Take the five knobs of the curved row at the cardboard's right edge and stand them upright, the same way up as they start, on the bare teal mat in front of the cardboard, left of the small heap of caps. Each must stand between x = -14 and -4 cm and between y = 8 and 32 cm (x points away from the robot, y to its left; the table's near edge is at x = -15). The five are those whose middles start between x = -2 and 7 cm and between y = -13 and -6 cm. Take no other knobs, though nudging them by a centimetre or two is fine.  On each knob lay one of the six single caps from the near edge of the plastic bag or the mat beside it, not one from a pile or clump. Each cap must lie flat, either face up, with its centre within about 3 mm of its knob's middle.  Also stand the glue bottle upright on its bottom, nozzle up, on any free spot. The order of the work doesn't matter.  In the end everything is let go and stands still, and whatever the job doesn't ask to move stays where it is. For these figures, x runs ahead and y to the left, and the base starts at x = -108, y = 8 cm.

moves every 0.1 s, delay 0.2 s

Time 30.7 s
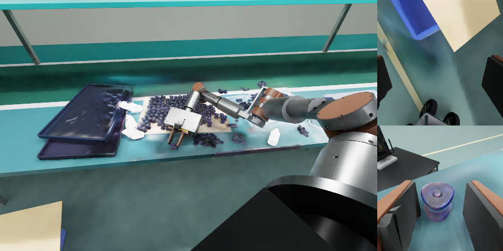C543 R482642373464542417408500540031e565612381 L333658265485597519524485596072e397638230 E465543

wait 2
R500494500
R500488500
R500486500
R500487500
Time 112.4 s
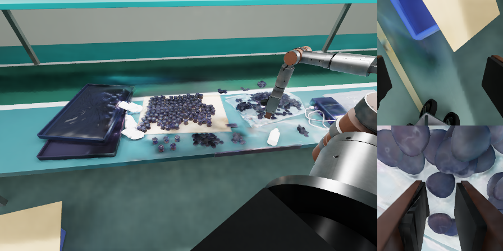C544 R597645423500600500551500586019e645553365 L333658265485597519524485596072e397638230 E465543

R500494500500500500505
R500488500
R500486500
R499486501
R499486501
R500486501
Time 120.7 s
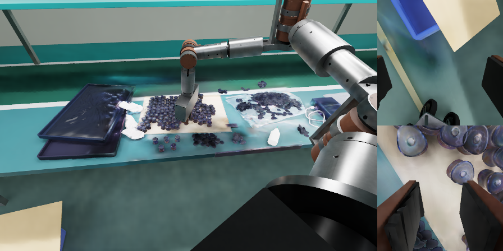C544 R500634407498599515531486594027e577545397 L333658265485597519524485596072e397638230 E465543

R543499533505486496500e539503496
R546499532505485495500e540504494
R549499530505485494500e540504492
R550500528505485494500e540504490
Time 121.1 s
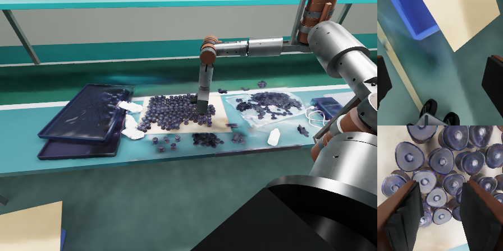C544 R518634422500597523506477597027e593546395 L333658265485597519524485596072e397638230 E465543

R551500525504486493500e539504488
R553499523504486492500e538505486
R552500520503486492500e537505485
R555500517503486492500e537505483
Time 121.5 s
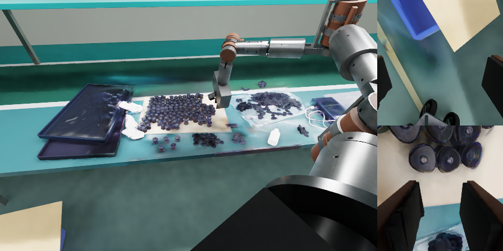C544 R540633433504595530480471594027e610548390 L333658265485597519524485596072e397638230 E465543

R555499515503486491500e536505481
R554500512502488490500e533505481
R552501509501488490500e530505480
R552500507501488491500e530505478
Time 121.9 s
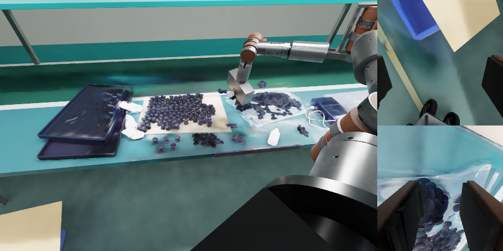C544 R563633440510593535456472585027e625550382 L333658265485597519524485596072e397638230 E465543

R550500504501488491500e529504478
R549500502500489490500e526504478
R546500500500490491500e523504479
R544501499500491491500e522504479
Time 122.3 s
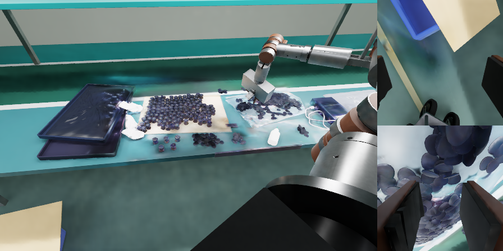C544 R585633442517591539437480575027e637552374 L333658265485597519524485596072e397638230 E465543

R541501497499492491500e519504480
R535500496499492492500e516504482
R532500496499493493500e515504482
R529500496498494494500e513503484
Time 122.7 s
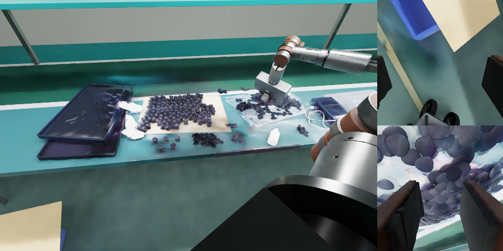C544 R602633442523588541425490565027e645553365 L333658265485597519524485596072e397638230 E465543

R525500496498495495500e511503486
R522500496499496495500e509502487
R516500496499497496500e507501490
R511500497499497498500e505501492
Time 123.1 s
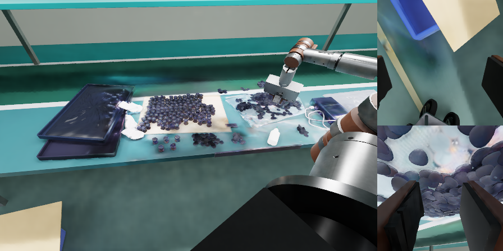C544 R613633440527587541419498558027e650555360 L333658265485597519524485596072e397638230 E465543

R506500499e503501495
R503501499e501501498
hold
hold
